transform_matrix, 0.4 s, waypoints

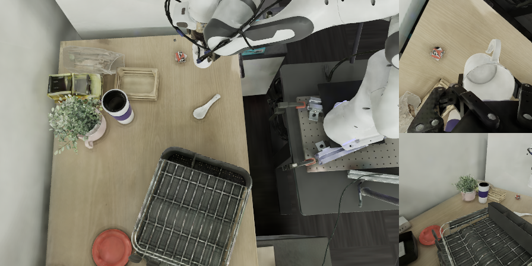R 504 -240 240, 2 1 -100, -56 83 0, 72. Camera 551 302 1204, -1 -27 -96, -100 9 -1
matrix: -0.829 -0.558 0.023 0.504 -0.558 0.830 0.010 -0.240 -0.025 -0.005 -1.000 0.240; gripper: 0.072

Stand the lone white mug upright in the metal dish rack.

matrix: -0.818 -0.575 -0.005 0.519 -0.575 0.818 0.001 -0.053 0.003 0.004 -1.000 0.268; gripper: 0.032
